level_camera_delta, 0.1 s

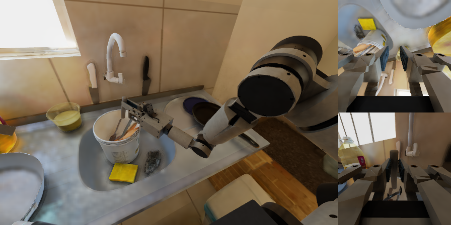R -132 314 424, -82 -8 56, 56 5 83, 15. L -374 265 224, 9 85 52, -99 5 9, 23. Base. Head -24 39. Camera 484, 5 63 78, 100 -8 0

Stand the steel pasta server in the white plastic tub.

R500500500500500500485 L500500500500500500501 B500500500
